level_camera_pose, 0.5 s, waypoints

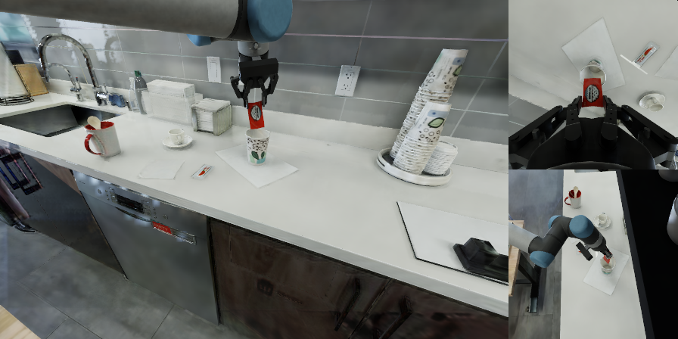R 8 161 650, 6 92 39, -98 13 -15, 43. Camera 385, 2 53 85, 100 -3 0
R502540413506592539402513485043

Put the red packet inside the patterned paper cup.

R504551414501589545400504493003
